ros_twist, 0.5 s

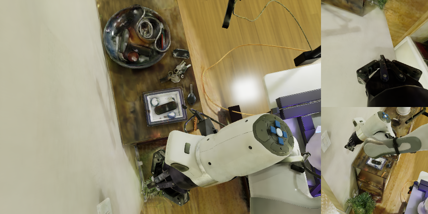R 606 -39 509, 61 17 -78, -28 96 -1, 0. Camera 578 -98 1228, -4 -16 -99, -98 20 0

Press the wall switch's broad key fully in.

twist: {linear: {x: 0.080, y: 0.071, z: 0.090}, angular: {x: 0.02, y: -0.12, z: 0.02}}
gripper: {position: 0.000}
